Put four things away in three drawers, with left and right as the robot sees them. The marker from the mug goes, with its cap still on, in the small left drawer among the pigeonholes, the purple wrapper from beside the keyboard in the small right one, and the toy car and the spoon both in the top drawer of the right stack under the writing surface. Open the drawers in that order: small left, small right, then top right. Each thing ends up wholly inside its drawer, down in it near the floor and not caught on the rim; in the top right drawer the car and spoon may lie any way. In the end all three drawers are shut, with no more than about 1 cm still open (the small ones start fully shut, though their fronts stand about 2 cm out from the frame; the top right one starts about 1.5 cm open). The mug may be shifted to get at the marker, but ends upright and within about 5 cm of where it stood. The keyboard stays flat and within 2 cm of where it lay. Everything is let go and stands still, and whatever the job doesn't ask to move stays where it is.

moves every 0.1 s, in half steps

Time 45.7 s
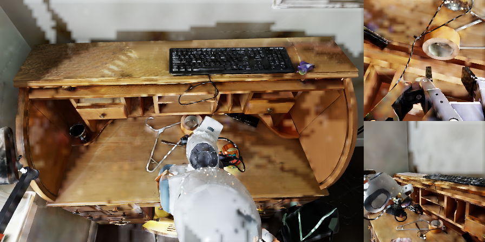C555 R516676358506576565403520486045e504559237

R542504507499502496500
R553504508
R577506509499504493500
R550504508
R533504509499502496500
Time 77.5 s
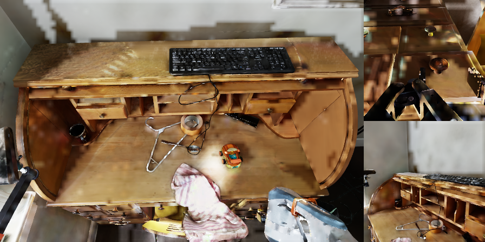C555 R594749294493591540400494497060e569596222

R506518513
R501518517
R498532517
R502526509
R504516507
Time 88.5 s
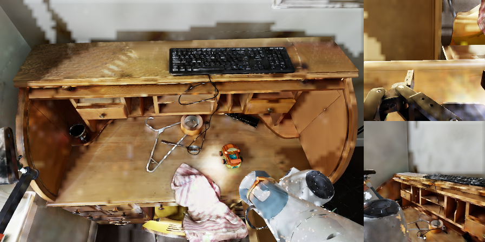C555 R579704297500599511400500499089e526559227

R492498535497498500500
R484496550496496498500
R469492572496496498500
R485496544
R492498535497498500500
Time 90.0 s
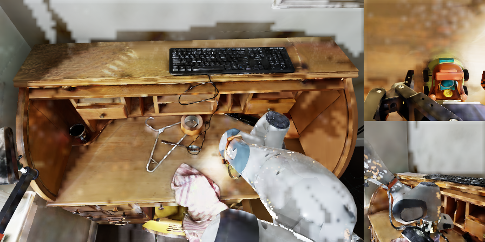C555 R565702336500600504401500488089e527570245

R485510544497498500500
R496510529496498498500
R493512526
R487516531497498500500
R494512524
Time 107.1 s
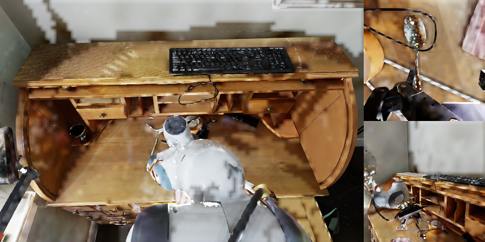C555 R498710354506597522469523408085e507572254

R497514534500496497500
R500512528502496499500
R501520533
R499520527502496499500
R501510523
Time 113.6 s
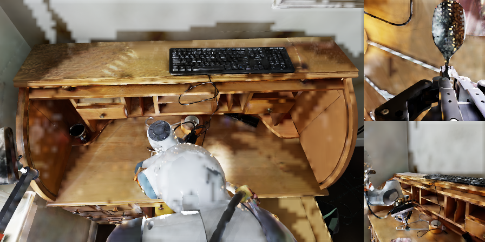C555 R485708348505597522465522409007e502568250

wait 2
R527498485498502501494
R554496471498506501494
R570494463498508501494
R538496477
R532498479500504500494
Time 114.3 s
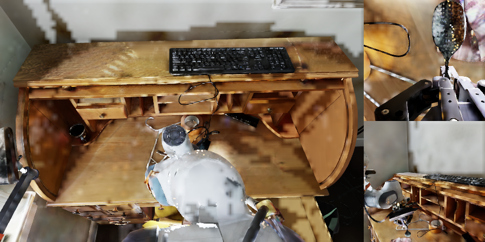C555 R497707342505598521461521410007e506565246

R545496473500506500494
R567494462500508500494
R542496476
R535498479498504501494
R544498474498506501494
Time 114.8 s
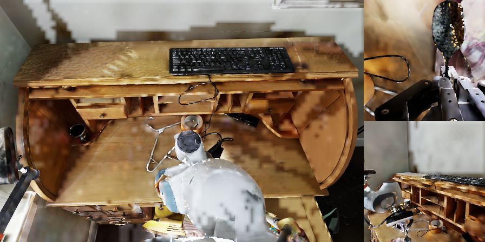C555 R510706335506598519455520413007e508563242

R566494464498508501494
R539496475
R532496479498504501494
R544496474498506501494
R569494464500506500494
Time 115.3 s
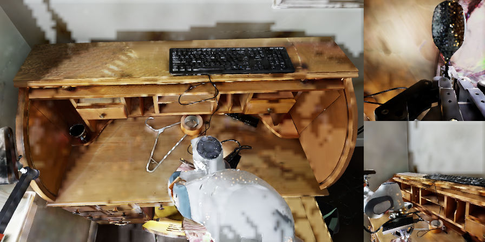C555 R524705327507598518450519415007e512560237

R542496476500504500494
R532500479498504501494
R544498474498506501494
R569496464500508500494
R542498476
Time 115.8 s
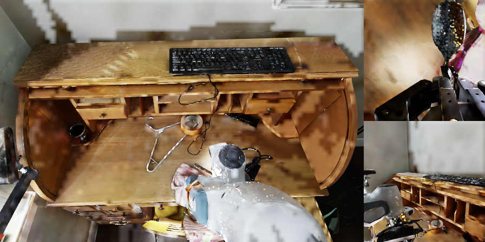C555 R538704320508598516445518418007e515559233

R532500479498504501494
R545500473498506501494
R567500465498508501494
R541500477
R533502480500504500494
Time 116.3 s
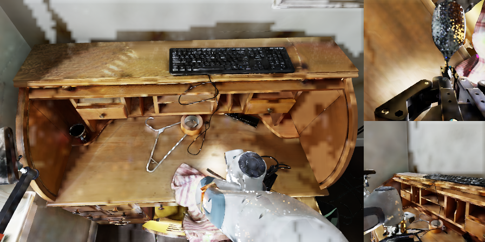C555 R549705313508599515441517421007e518558230

R544502474500506500494
R567504462500508500494
R543502477
R534504482498504501494
R545506476498506501494
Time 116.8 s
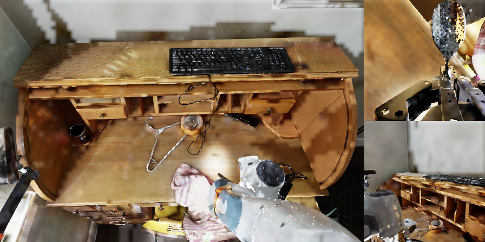C555 R561705306509599513436516425007e521558229

R566508464498508501494
R543506477
R536506483500504500494
R546506477500506500494
R569508464498508501494
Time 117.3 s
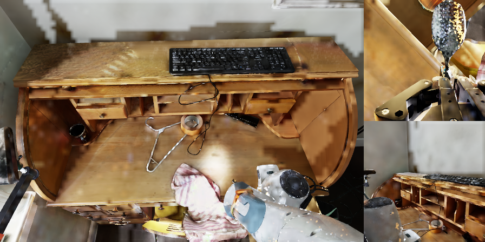C555 R575707298509599512431515429007e525559227

R543506477
R536506483500504500494
R545506476500506500494
R567510462497508500494
R546508477
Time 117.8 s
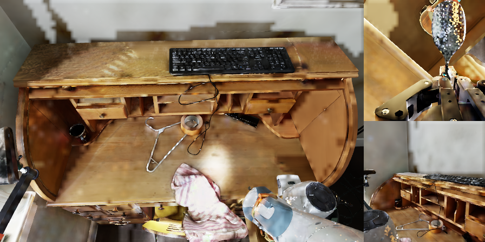C555 R588708291510599511427514433007e530560226

R536506483498504501494
R546506477500506500494
R567508462500508500494
R543508477
R534512485498504501494
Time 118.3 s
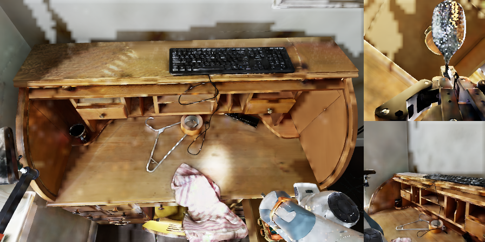C555 R600710284510599509424514436007e536563225

R544518481498506501494
R567526471498508501494
R545520479
R531528490
R532542494502502499494
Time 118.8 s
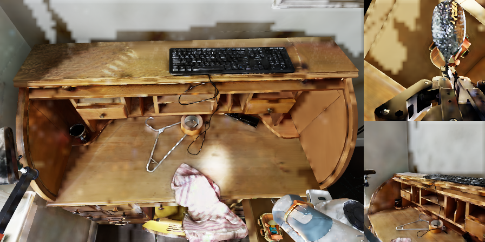C555 R610714279509599508422512439007e542567226

R549560488
R536540491
R526536500
R524546504500500497494
R530572499
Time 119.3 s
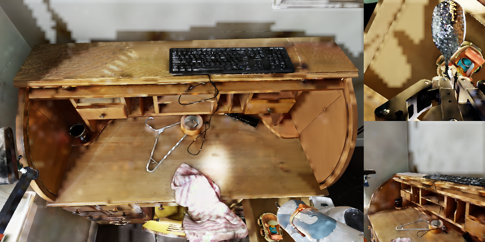C555 R619729277511599509421514441007e553578229

R526552500
R524538504
R529544504502500499494
R537570501
R528550500
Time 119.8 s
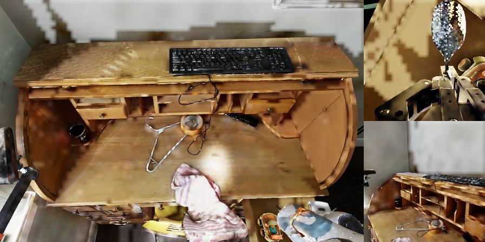C555 R626743277511599509421515441007e561591232

R527538504
R529542507
R538566505
R528548503
R515532503497500503494
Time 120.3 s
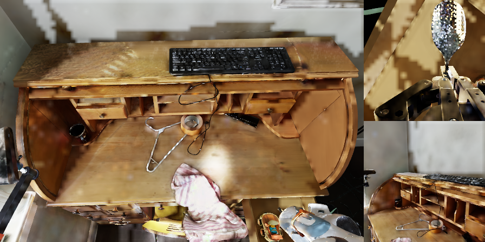C555 R633754277512599509421515441007e567602233

R505528503495500507494
R508540504495500507494
R511534501497500503494
R504524499495500504494
R502516499495500504494
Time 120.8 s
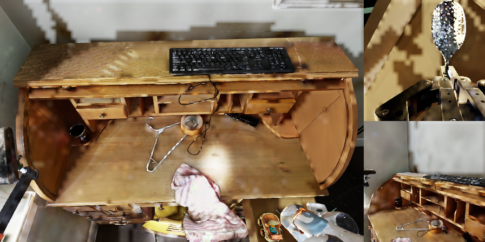C555 R634762278506600505420508440007e569609235

R501516502497500505494
R500518500
R502518499497500503494
R501516502497500503494
R501516502495500504494
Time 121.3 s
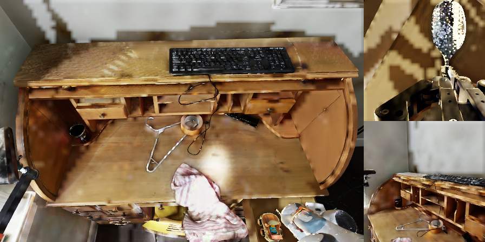C555 R634766278503600503420504440007e569613235

R503508500
R502504499
hold
hold
hold
R500500500500500500514
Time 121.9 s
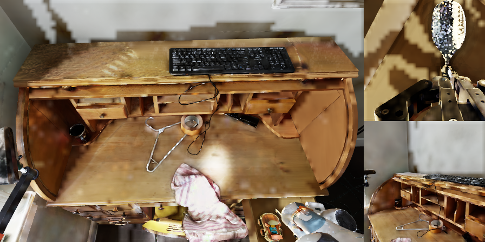C555 R634766278502600502420503440007e569614236

R500500500500500500512
R500500500500500500511
hold
hold
hold
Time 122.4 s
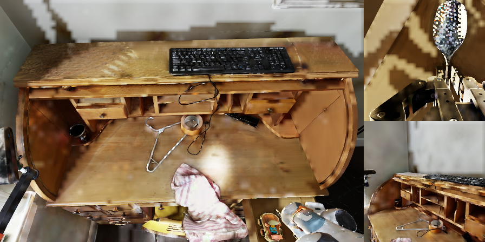C555 R634766278502600502420503440018e569612236

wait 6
R493458501501500494500
R487416500501500489500
R467390488501508489500
R454398479504516492500
R443424469507526496500
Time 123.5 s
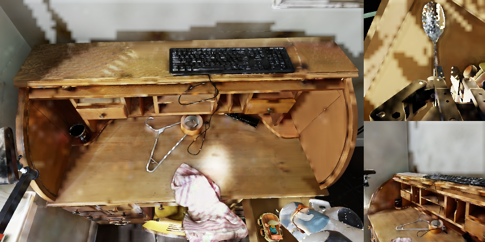C555 R628745276510599504415511448018e561593234

R437436464510534502500
R433440462511536507500
R434438464511536507500
R443454453511528507500
R452470449511520504500
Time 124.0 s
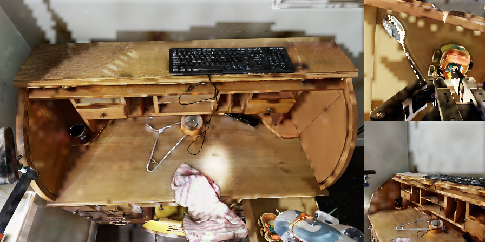C555 R612731265507599510403509476018e553575225

R464480444513518503500
R476486465507512502500
R478492464508506504500
R477500454509506505500
R476500427512508505500
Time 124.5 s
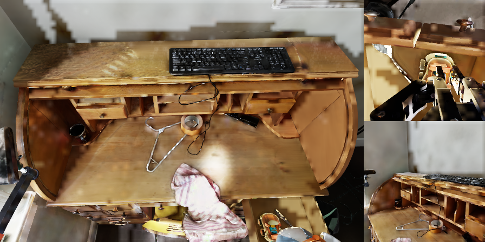C555 R605729252505598518401507487018e553571210

R485498450508506504500
R482498463510504502500
R480502454510506502500
R476506427511508504500
R485506450508504504500
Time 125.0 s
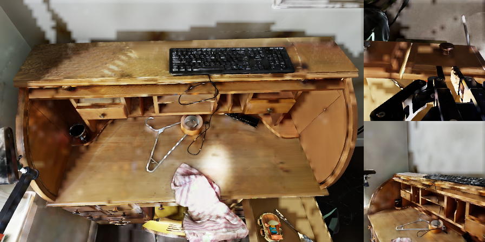C555 R601729238503597525400505493018e554570193

R487522472508502501500
R486540470508504501500
R482556453511506501500
R493562470508502501500
R499566498
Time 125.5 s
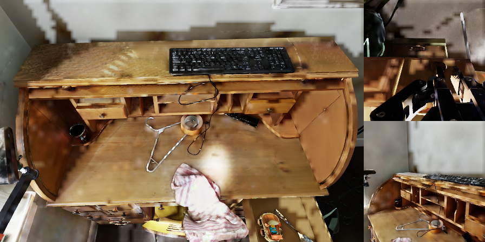C555 R597741229502594533400504497018e561582177

R501574514502500499500
R502552506
R501552502
R496558511501500502500
R498568520
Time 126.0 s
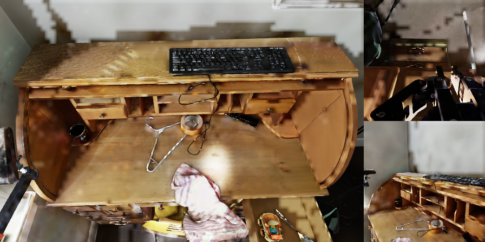C555 R597753232503594534400504497018e570595177

R499542524
R502508527
R500494528
R499500524
R499504527
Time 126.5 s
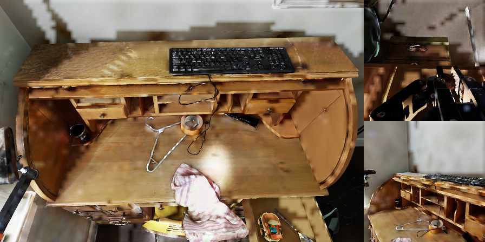C555 R596758239503594534400504497018e574601183

R498504538
R497504562501500502500
R497504575503500503500
R496504555
R497504552503500503500
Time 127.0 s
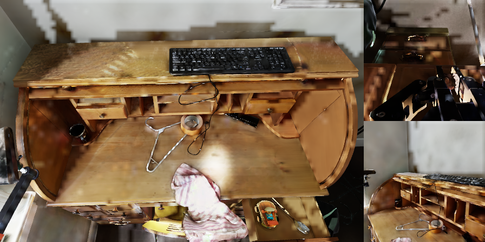C555 R596758253502594535400503497018e576602193

R496504555502500506500
R497504565502500506500
R496504571501500504500
R496504571503500503500
R497504562
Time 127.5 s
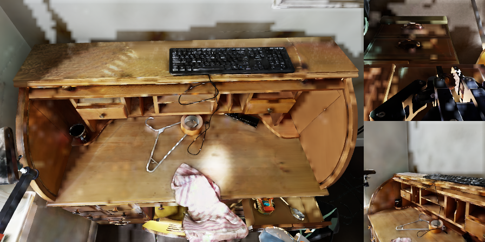C555 R595758269499593537400500497018e576604203

R497504565502500506500
R496502568502500506500
R495502566502500506500
R495504566504500505500
R496504558
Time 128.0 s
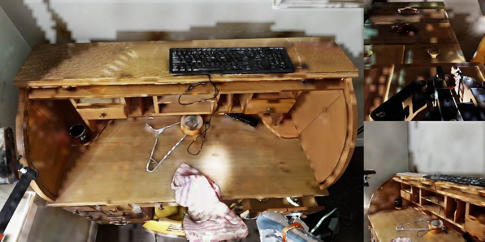C555 R595758285495592540400496497018e576606212

R496504555502500506500
R498504541
R498504533
R498504525
R498504525
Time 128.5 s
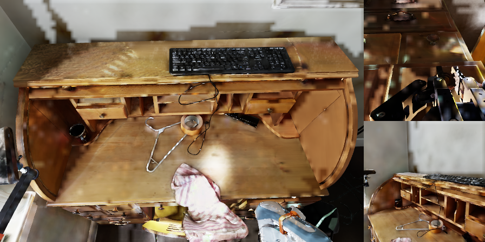C555 R594758294494591540400494497018e575607217

R498504520
R497504515
R499504514
R498504517
R498504520
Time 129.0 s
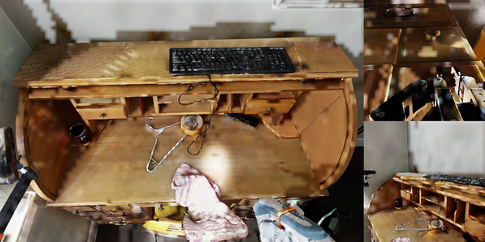C555 R594758298493591540400494497018e574608220

R497504518
R499504511
R498504504
R498504501
R498504501
R498504501
R498504501
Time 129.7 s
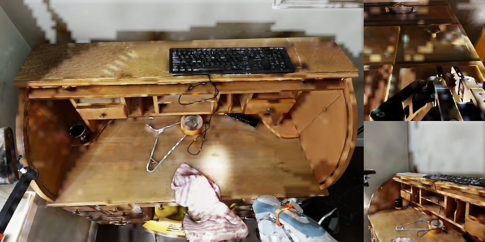C555 R594759300493591540400494497018e574608222

hold
hold
hold
hold
hold
R501476463497500500540
